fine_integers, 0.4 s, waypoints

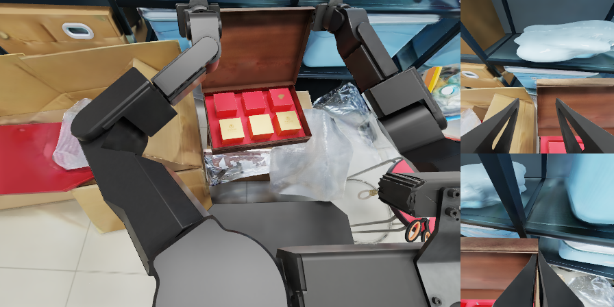R 740 -106 658, 87 20 -45, 18 -98 -9, 3. L 635 271 719, 89 19 -42, 17 -98 -9, 59. Camera 69 194 1091, 38 -2 -93, -2 -100 2
74010,-10585,65771,-25409,-1568,-15395,285,63489,27149,71920,-25133,-1373,-15880,5913

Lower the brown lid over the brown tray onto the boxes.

74013,-10581,65787,-25406,-1567,-15396,0,63337,27096,70800,-25377,-1503,-15634,5070
